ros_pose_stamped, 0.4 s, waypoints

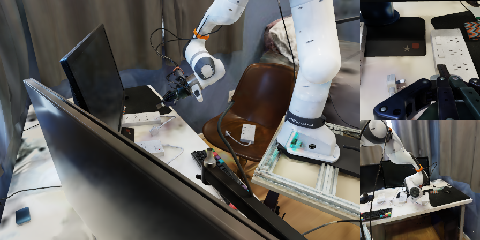R 586 157 111, 62 60 -51, 69 -73 -1, 0. Camera -25 877 588, 48 -71 -51, -83 -56 0
pose: {position: {x: 0.5857, y: 0.1570, z: 0.1106}, orientation: {x: -0.807, y: -0.320, z: -0.460, w: 0.187}}
gripper: {position: 0.0000}

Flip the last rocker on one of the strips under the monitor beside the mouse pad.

pose: {position: {x: 0.6785, y: 0.2200, z: 0.0673}, orientation: {x: -0.808, y: -0.323, z: -0.457, w: 0.185}}
